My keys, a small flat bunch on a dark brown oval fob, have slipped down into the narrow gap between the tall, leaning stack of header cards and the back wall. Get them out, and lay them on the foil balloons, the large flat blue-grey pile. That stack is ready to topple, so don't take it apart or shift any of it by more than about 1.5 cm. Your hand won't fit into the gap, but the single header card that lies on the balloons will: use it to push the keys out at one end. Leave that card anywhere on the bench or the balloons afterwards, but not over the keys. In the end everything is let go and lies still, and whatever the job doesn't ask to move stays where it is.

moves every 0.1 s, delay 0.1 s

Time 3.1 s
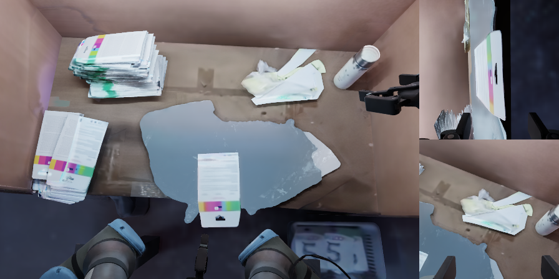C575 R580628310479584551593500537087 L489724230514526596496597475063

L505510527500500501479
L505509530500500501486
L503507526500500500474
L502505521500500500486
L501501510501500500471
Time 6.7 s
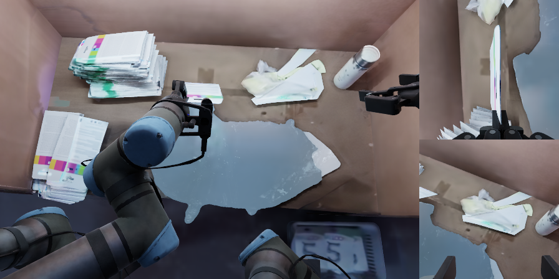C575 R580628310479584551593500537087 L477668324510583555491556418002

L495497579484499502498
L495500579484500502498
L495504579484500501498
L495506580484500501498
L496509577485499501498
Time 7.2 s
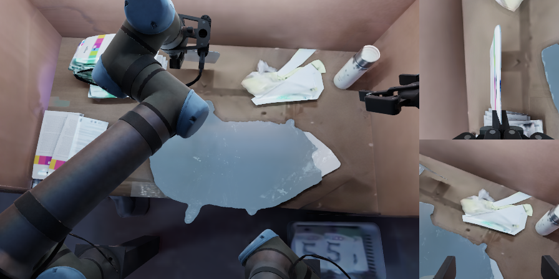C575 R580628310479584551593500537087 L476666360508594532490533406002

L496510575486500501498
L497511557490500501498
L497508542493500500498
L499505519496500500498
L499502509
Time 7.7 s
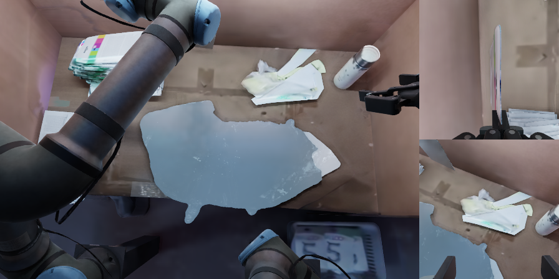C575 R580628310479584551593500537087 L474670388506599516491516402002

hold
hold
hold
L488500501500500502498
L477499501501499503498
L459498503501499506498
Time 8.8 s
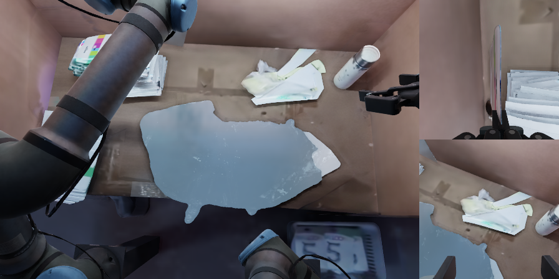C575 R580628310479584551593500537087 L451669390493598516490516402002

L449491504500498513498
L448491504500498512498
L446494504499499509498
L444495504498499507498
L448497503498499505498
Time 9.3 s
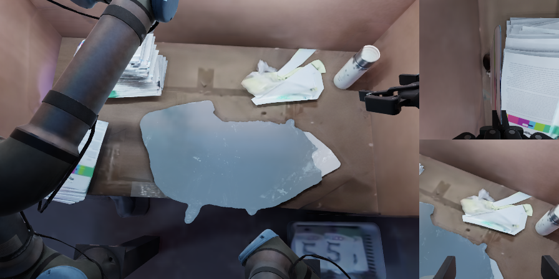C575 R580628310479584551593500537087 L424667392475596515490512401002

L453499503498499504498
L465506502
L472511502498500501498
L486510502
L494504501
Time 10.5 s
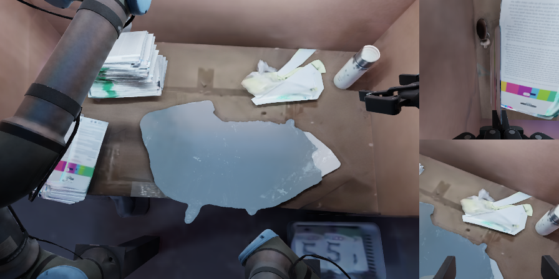C575 R580628310479584551593500537087 L409671394471595512490510401002

L505505500501500500498
L507503501
L508503501503500499498
L508503500504500499498
L510503499505500499498
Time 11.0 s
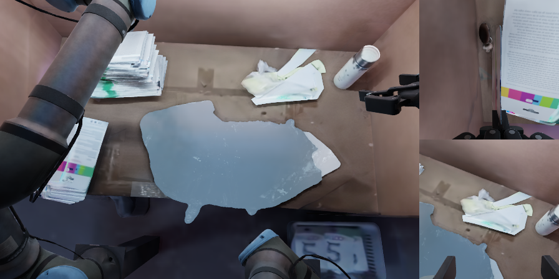C575 R580628310479584551593500537087 L412672394472595515491512401002

L512504499504500500498
L519503498
L523503498
L528502497
L528501498
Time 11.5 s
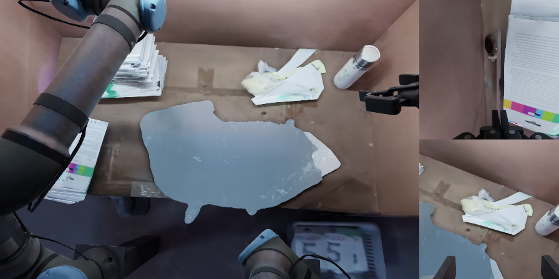C575 R580628310479584551593500537087 L419673394472594519491517402002

L533501498
L536501498
L541501498
L543500497
L545500497
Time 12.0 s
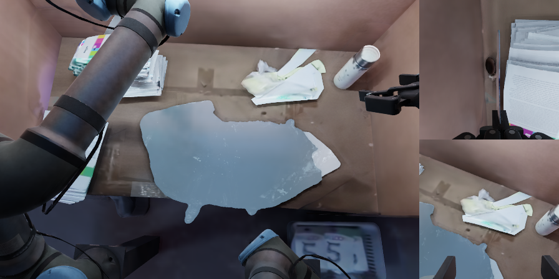C575 R580628310479584551593500537087 L435673392472594519491517402002

L544500497
L544500497
L544501497
L545501497
L544501498
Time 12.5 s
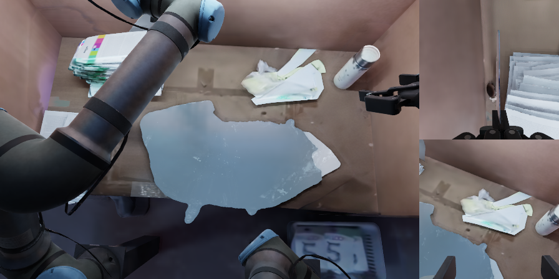C575 R580628310479584551593500537087 L455673391472594519491517402002

L545500497
L544500497
L539501497
L533501498
L519501499
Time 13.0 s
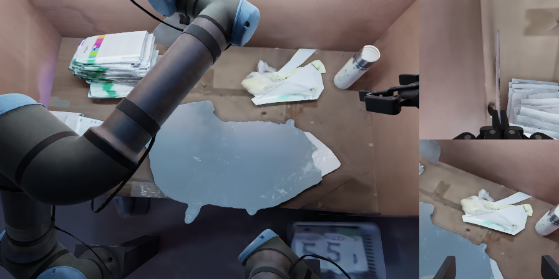C575 R580628310479584551593500537087 L474673389472594519491517402002

L508500500
hold
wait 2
L495492500
L490483501
L470481502501500498498
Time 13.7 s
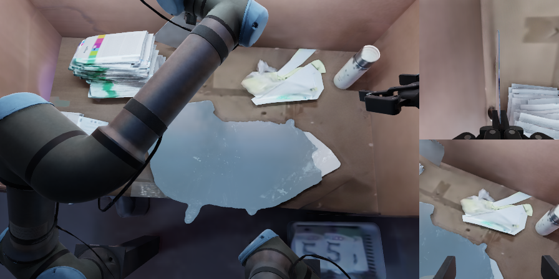C575 R580628310479584551593500537087 L476672389472594519491517402002

L454483503502501497498
L437489504501501497498
L433490505501501498498
L428494505
L426496504
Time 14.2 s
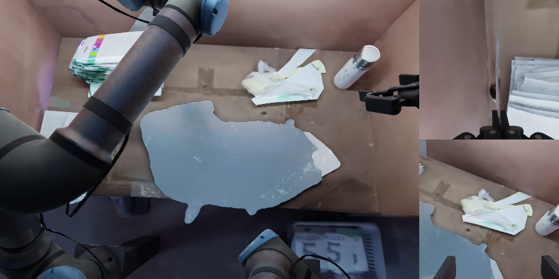C575 R580628310479584551593500537087 L453666391475595520490518402002

L428498505499500499498
L430498505498500500498
L443500504
L453501502498500500498
L469507501
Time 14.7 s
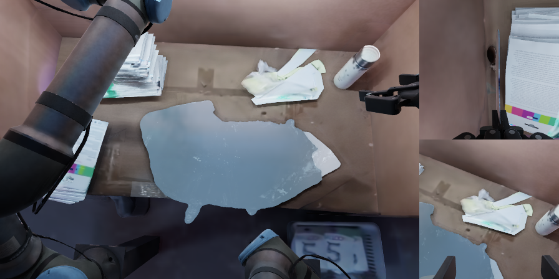C575 R580628310479584551593500537087 L422667394475595518490516402002

L476511501
L489510501
L494504500
hold
hold
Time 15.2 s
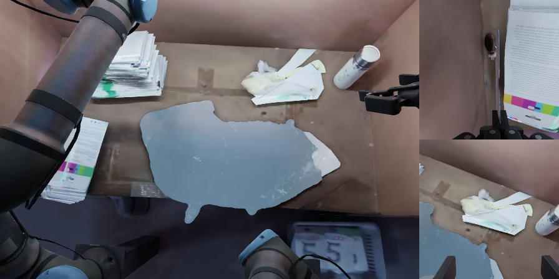C575 R580628310479584551593500537087 L416670394475595517490515402002

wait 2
L502502500
L503505500
L506506500
L507505500
L509504500501499500498
L509504500502499500498
L511503500503500500498
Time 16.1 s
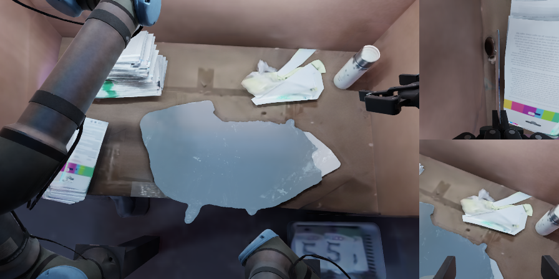C575 R580628310479584551593500537087 L418671394476595518491516402002

L512503500503500500498
L515502500
L517502500502500500498
L520501499
L522502499
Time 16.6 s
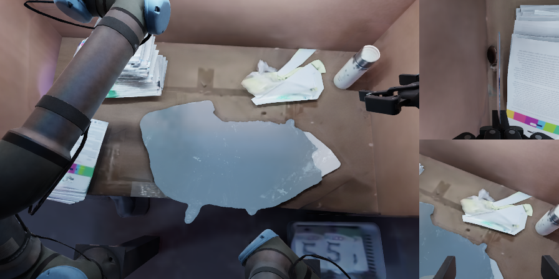C575 R580628310479584551593500537087 L424672394476595522491520402002

L515500499
L507501500
hold
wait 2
L493498501500500498498
L485495501500501495498
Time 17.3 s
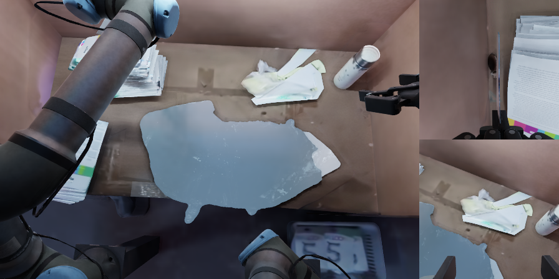C575 R580628310479584551593500537087 L429672394476595522491520403002

L467493503500503487498
L455493504500504482498
L450496505500504479498
L454499504500504480498
L467501502500504485498
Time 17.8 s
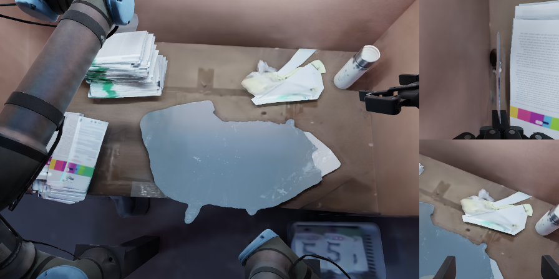C575 R580628310479584551593500537087 L413671396499598522491522403002

L478502501500503489498
L497503500500501495498
L505502500
L516501499
L518500499
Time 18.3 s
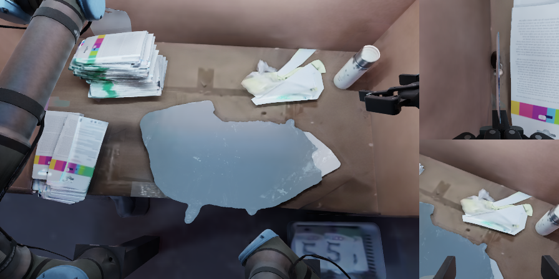C575 R580628310479584551593500537087 L407671396512597522491523403002

L524499498
L526498498
L518498499
L507498500
L500498500
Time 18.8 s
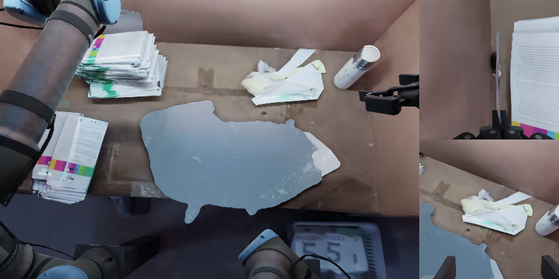C575 R580628310479584551593500537087 L416672395512597522491523403002

hold
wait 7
L511500499
L521500498
L531500498
L531501498
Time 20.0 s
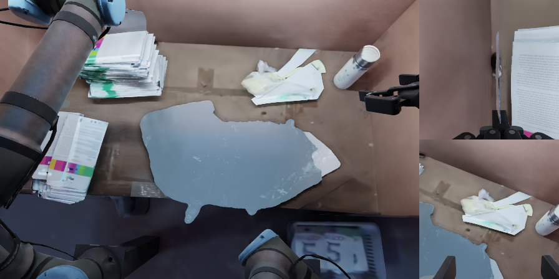C575 R580628310479584551593500537087 L422671395512597522491523403002

L535501498
L537501497
L542501497
L545501497
L547501498
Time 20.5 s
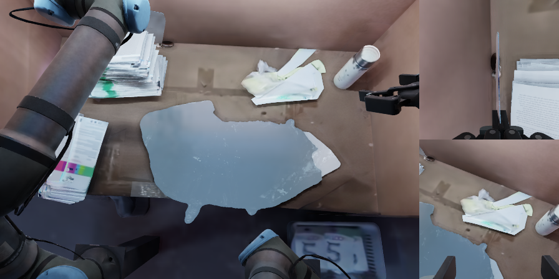C575 R580628310479584551593500537087 L440670393512597523491524403002

L546503497
L546503497
L546503497
L547503497
L546503497
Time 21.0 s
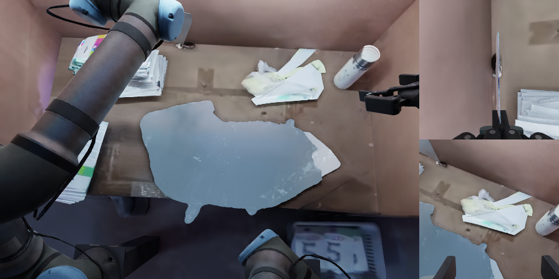C575 R580628310479584551593500537087 L461670392512597523491524403002

L541503497
L535503498
L520503499
L508503499
L500503500
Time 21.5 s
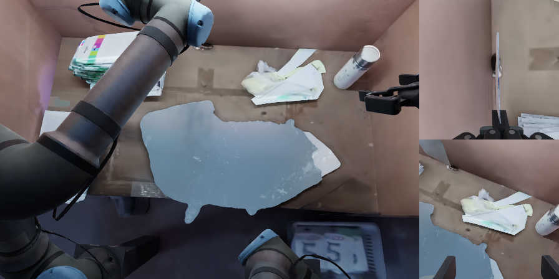C575 R580628310479584551593500537087 L474670391512597523491524403002

L499503500
L500502500
L500502500
L500502500
L500502500
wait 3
L495493501500501499498
L490485501500501497498
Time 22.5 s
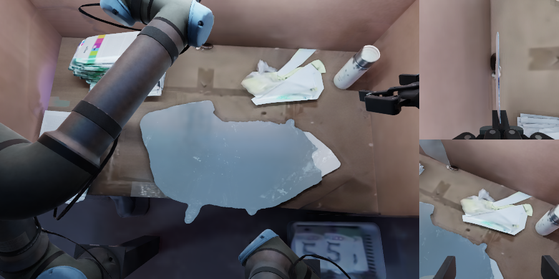C575 R580628310479584551593500537087 L474671391512597522491523403002

L498486497500506495498
L510491492500510493498
L525500487500518491498
L530502485500523488498
L535503487500525487498
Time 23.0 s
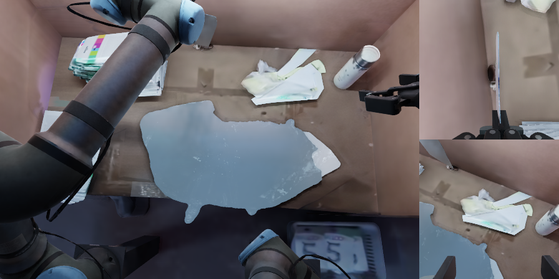C575 R580628310479584551593500537087 L477669388524595519479524405002

L536504491500525487498
L536507497499522488498
L535507500499521488498
L528509502499516490498
L522511501500512493498
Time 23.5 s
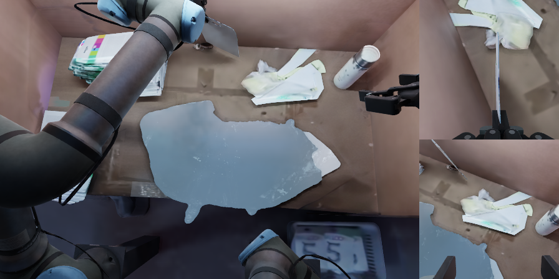C575 R580628310479584551593500537087 L494672385548588503450530419002

L512516501500506496498
L508519501500503498498
L504514501
L501507500
hold
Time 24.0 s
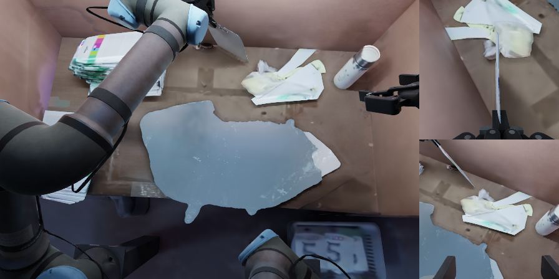C575 R580628310479584551593500537087 L497678386551586500447532422002

hold
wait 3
L497501501
L494503502
L489503503
L487503503
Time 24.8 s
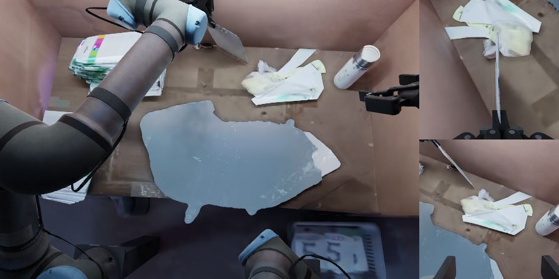C575 R580628310479584551593500537087 L496679386551586500447532422002

L486502502
L486500501
L486500494
L486499488
L484499480
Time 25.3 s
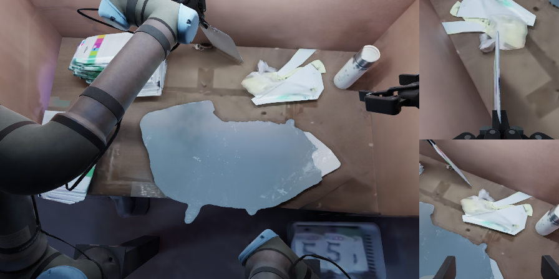C575 R580628310479584551593500537087 L490680385551586500446532422002

L482499477
L480499474
L480499473
L484498478
L488499483
